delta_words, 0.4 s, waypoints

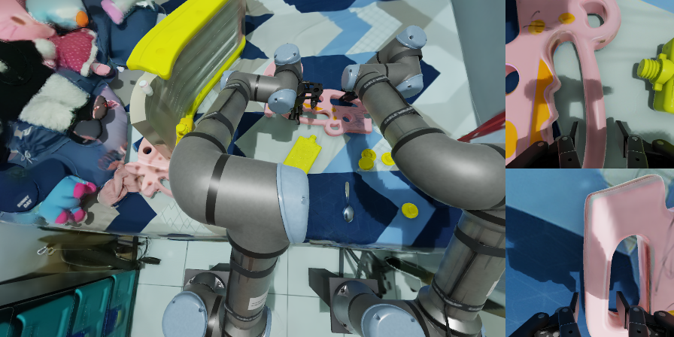R 368 781 577, -29 95 9, -33 -1 -94, 48. L 171 782 467, 28 96 -10, -30 -1 -95, 48. Camera 810, -3 95 30, 100 3 0

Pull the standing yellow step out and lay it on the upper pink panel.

R up 77 away 1 tipaway 0 close 1 L up 75 away 1 tipaway 0 open 1
